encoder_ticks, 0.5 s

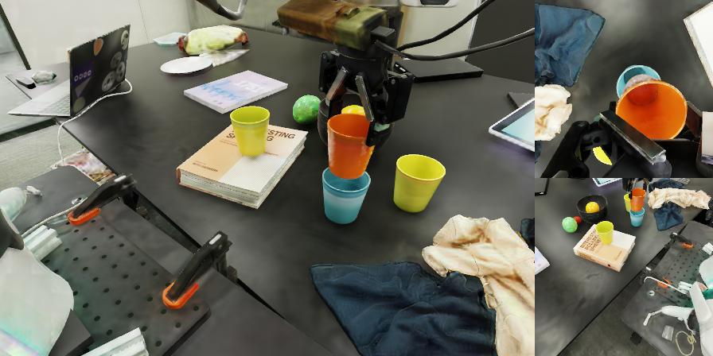R joints -33 9 16 -141 -4 148 4, 459 -135 169, 0 1 -100, 31 95 1, 78. Camera 53 -320 401, 60 53 -59, 65 -76 -2
1674,2149,2230,447,1999,3736,2094,78

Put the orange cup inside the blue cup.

1700,2277,2188,461,1914,3847,2155,38
